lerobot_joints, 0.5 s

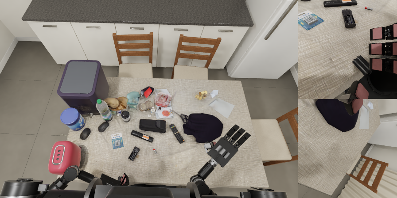R joints 96 -77 -132 -110 -91 86 64, 358 -476 277, 94 2 -33, 2 -100 0, 117, tips -37 84 167, 69 210 227, 65 238 202, 64 257 170. L joints 83 57 126 105 80 73 118, 104 219 61, -49 -5 -87, -40 90 17, 55, tips -24 -98 159, -25 -153 166, -31 -175 143, -31 -194 116. Camera 79 -17 1371, 47 1 -88, 3 -100 0
{"right_j1.pos": 95.6, "right_j2.pos": -77.3, "right_j3.pos": -132.4, "right_j4.pos": -110.1, "right_j5.pos": -91.5, "right_j6.pos": 85.8, "right_j7.pos": 63.8, "right_grip.pos": 100, "right_thumb_x.pos": -37.3, "right_thumb_y.pos": 84.3, "right_thumb_z.pos": 166.9, "right_index_x.pos": 68.7, "right_index_y.pos": 210.2, "right_index_z.pos": 226.8, "right_middle_x.pos": 65.0, "right_middle_y.pos": 238.1, "right_middle_z.pos": 202.1, "right_ring_x.pos": 64.3, "right_ring_y.pos": 257.1, "right_ring_z.pos": 169.6, "left_j1.pos": 83.3, "left_j2.pos": 56.6, "left_j3.pos": 126.2, "left_j4.pos": 105.0, "left_j5.pos": 80.4, "left_j6.pos": 73.1, "left_j7.pos": 118.1, "left_grip.pos": 45, "left_thumb_x.pos": -23.8, "left_thumb_y.pos": -97.6, "left_thumb_z.pos": 158.6, "left_index_x.pos": -24.6, "left_index_y.pos": -152.8, "left_index_z.pos": 166.2, "left_middle_x.pos": -30.7, "left_middle_y.pos": -175.5, "left_middle_z.pos": 143.0, "left_ring_x.pos": -30.7, "left_ring_y.pos": -194.2, "left_ring_z.pos": 115.7}

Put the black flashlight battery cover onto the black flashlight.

{"right_j1.pos": 95.6, "right_j2.pos": -77.3, "right_j3.pos": -132.4, "right_j4.pos": -110.1, "right_j5.pos": -91.5, "right_j6.pos": 85.8, "right_j7.pos": 63.8, "right_grip.pos": 100, "right_thumb_x.pos": -37.3, "right_thumb_y.pos": 84.4, "right_thumb_z.pos": 166.9, "right_index_x.pos": 67.9, "right_index_y.pos": 210.1, "right_index_z.pos": 226.7, "right_middle_x.pos": 64.8, "right_middle_y.pos": 238.1, "right_middle_z.pos": 202.1, "right_ring_x.pos": 63.5, "right_ring_y.pos": 256.9, "right_ring_z.pos": 169.6, "left_j1.pos": 81.1, "left_j2.pos": 57.9, "left_j3.pos": 128.8, "left_j4.pos": 99.8, "left_j5.pos": 77.1, "left_j6.pos": 75.8, "left_j7.pos": 129.8, "left_grip.pos": 44, "left_thumb_x.pos": -24.2, "left_thumb_y.pos": -97.5, "left_thumb_z.pos": 158.6, "left_index_x.pos": -24.7, "left_index_y.pos": -152.5, "left_index_z.pos": 166.0, "left_middle_x.pos": -30.6, "left_middle_y.pos": -175.6, "left_middle_z.pos": 143.1, "left_ring_x.pos": -30.8, "left_ring_y.pos": -194.0, "left_ring_z.pos": 115.5}
